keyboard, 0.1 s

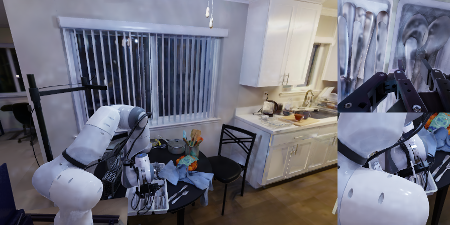R -141 886 896, 7 100 2, -97 7 -22, 30. Camera 926, 0 29 96, 100 0 0

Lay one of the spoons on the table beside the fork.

> x1
